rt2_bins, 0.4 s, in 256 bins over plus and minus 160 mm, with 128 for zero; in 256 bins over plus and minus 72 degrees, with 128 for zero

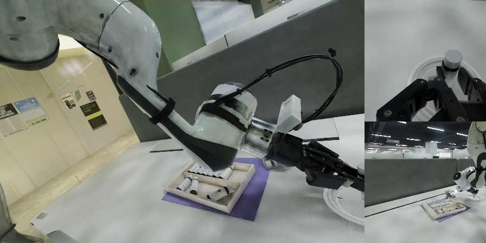R 550 -377 61, 0 -82 -57, -100 -1 1, 22. Camera 160 -340 374, 75 61 -24, 51 -78 -38

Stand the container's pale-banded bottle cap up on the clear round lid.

0 130 129 122 128 127 128 255
